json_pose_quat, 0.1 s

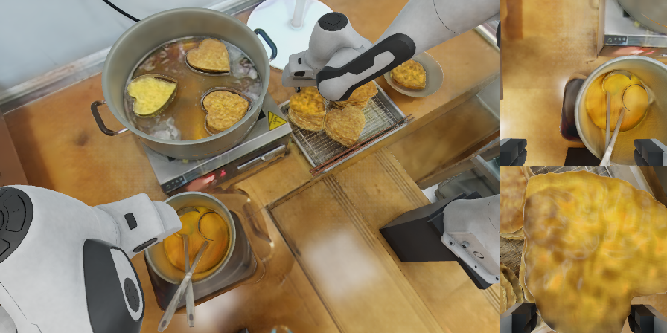R 597 -251 108, 0 0 -100, 47 88 0, 69. L 329 370 429, -1 2 -100, 0 -100 -2, 78. Camera 212 206 928, 28 -16 -95, -50 -87 0
{"right": {"position": [0.597, -0.251, 0.108], "rotation": [0.000, -0.244, -0.970, 0.001], "gripper": 0.069}, "left": {"position": [0.329, 0.370, 0.429], "rotation": [0.010, -1.000, 0.000, 0.007], "gripper": 0.078}}

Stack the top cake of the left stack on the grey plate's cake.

{"right": {"position": [0.595, -0.252, 0.117], "rotation": [0.001, -0.244, -0.970, 0.001], "gripper": 0.070}}
